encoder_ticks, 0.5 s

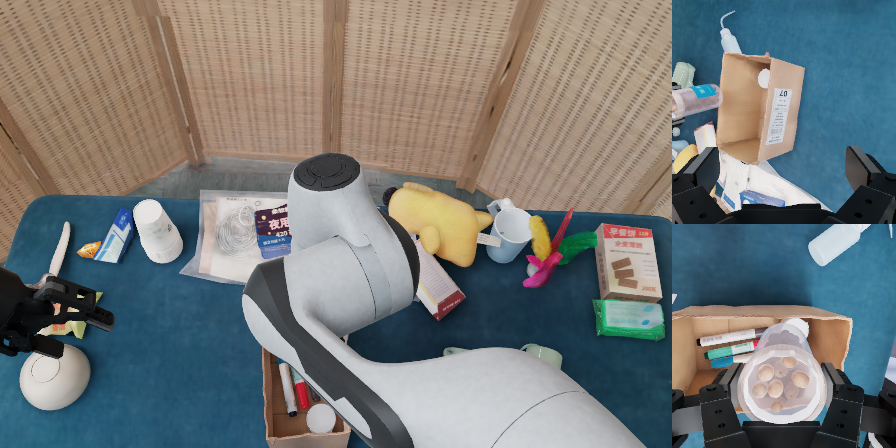R joints 14 -6 20 -125 7 110 66, 375 36 287, -18 -4 -98, -97 -18 18, 53. L joints -5 -39 34 -138 -11 92 141, 307 339 396, 0 -56 -83, -27 80 -54, 85. Camera 77 20 1126, 50 2 -87, 8 -100 2
2212,1979,2277,623,2124,3297,2799,53,1994,1607,2433,480,1919,3089,3655,85

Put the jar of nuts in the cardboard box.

2248,2082,2315,688,2154,3294,2864,13,1994,1607,2433,480,1919,3089,3655,85
